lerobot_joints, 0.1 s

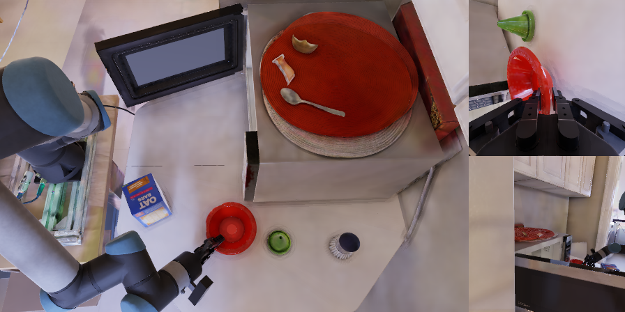R joints -246 -55 116 -127 -38 -30, 484 -289 34, 62 55 -56, -42 -37 -83, 16. Camera 515 -454 925, 4 44 -90, 100 -8 1
{"j1.pos": -246.4, "j2.pos": -54.5, "j3.pos": 116.3, "j4.pos": -126.6, "j5.pos": -38.1, "j6.pos": -30.5, "grip.pos": 19}

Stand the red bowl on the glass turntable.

{"j1.pos": -247.8, "j2.pos": -55.3, "j3.pos": 116.4, "j4.pos": -121.4, "j5.pos": -35.9, "j6.pos": -34.9, "grip.pos": 20}
